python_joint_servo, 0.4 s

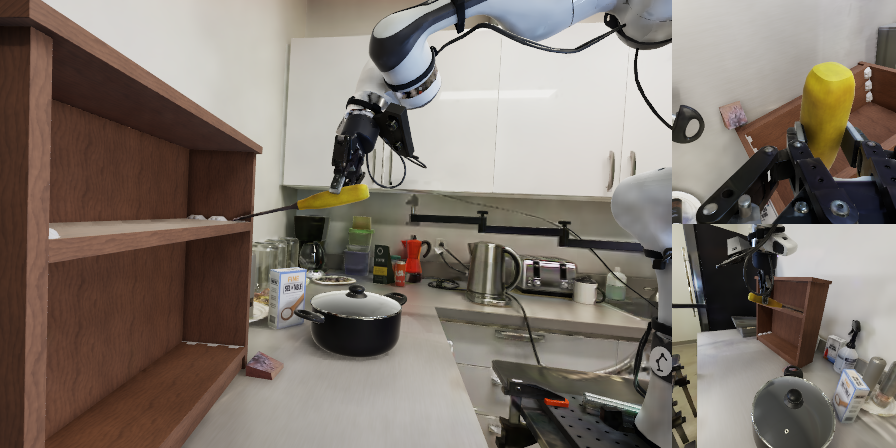R joints 25 -7 -42 -119 23 117 -14, 544 -84 389, 18 39 -90, 18 89 42, 35. Camera 424 530 354, 19 -98 -4, -98 -20 5
arm.servo_j([0.439, -0.113, -0.737, -2.080, 0.395, 2.037, -0.244])
arm.gripper.move(0.035)

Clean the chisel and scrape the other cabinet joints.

arm.servo_j([0.457, -0.131, -0.728, -2.102, 0.424, 2.095, -0.260])
arm.gripper.move(0.000)
